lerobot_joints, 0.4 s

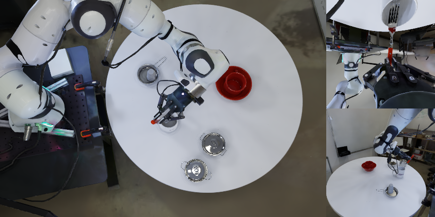R joints 37 63 -46 -92 2 84 139, 432 -130 212, -80 -44 -40, 48 -88 0, 16. Camera 399 -397 1415, 5 25 -97, 98 -19 0
{"j1.pos": 37.1, "j2.pos": 63.1, "j3.pos": -45.8, "j4.pos": -92.2, "j5.pos": 2.5, "j6.pos": 84.4, "j7.pos": 138.6, "grip.pos": 18}

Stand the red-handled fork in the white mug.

{"j1.pos": 32.5, "j2.pos": 70.5, "j3.pos": -42.7, "j4.pos": -84.1, "j5.pos": 5.6, "j6.pos": 84.3, "j7.pos": 140.2, "grip.pos": 0}
